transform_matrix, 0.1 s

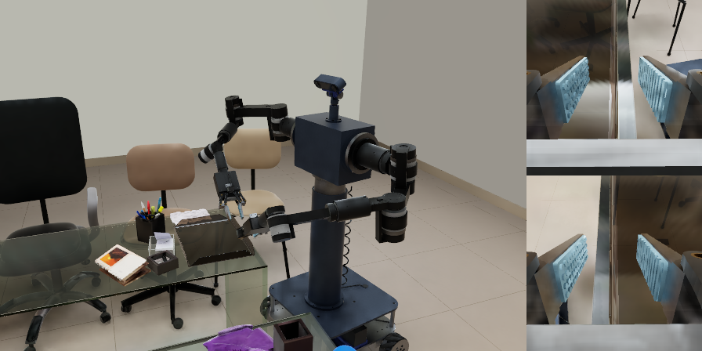R 498 -50 57, 16 76 -63, 98 -21 0, 44. L 534 114 55, -16 -77 -62, -98 20 0, 44. Base. Camera 1311 1465 860, -50 -80 -34, -85 53 0
right matrix: 0.136 0.977 0.162 0.498 0.613 -0.212 0.761 -0.050 0.778 -0.004 -0.628 0.057; gripper: 0.044
left matrix: -0.123 -0.980 -0.158 0.534 -0.606 0.201 -0.770 0.114 0.786 0.001 -0.619 0.055; gripper: 0.044
base: 0.000 0.000 0.000

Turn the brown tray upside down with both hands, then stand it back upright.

right matrix: 0.135 0.978 0.161 0.497 0.613 -0.210 0.762 -0.050 0.778 -0.004 -0.628 0.049; gripper: 0.046
left matrix: -0.123 -0.980 -0.159 0.533 -0.605 0.201 -0.771 0.114 0.787 0.002 -0.617 0.047; gripper: 0.046
